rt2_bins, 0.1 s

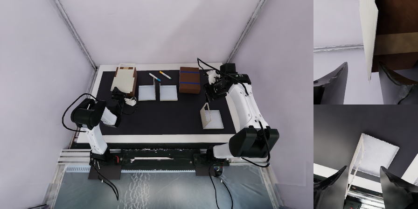R 309 -306 200, 40 14 -91, 38 -92 3, 48. L 434 284 105, 99 -5 -10, -10 0 -100, 44. Camera -101 -15 855, 49 3 -87, 1 -100 -3

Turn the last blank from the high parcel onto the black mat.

0 129 123 129 128 127 124 121 128 128 128 128 128 128 158
